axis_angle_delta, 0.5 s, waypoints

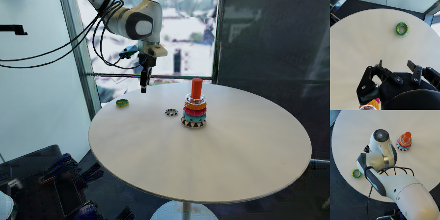R 595 217 115, -6 17 -98, 69 72 8, 88. Camera 190 -439 394, 55 70 -46, 78 -63 -2

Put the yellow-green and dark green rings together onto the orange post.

position: -5.7 13.6 -6.9; rotation: -0.45 -0.27 0.85 19.5
